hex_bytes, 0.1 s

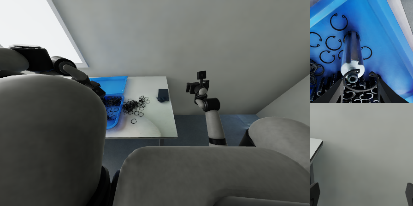R 271 329 527, 1 11 99, 99 -16 1, 89. L -317 310 319, -6 100 -5, -49 -7 -87, 35. Base. Camera 478, 0 71 71, 100 1 0

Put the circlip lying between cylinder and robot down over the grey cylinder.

8008008008008008000327F37F78077FB82D7E1A3B800800800
